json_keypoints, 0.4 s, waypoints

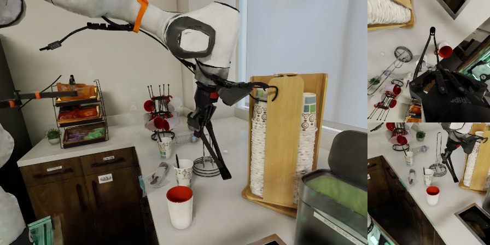R 525 -103 308, -3 32 -95, -95 -31 -8, 8. Camera 161 -549 503, 55 79 -27, 81 -58 -7
{"arm": {"points": [528.1, -140.7, 422.2, 538.0, -98.4, 309.5, 511.8, -106.9, 307.4]}}

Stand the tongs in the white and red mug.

{"arm": {"points": [464.5, -135.6, 420.2, 465.4, -76.3, 315.4, 446.4, -82.7, 313.6]}}
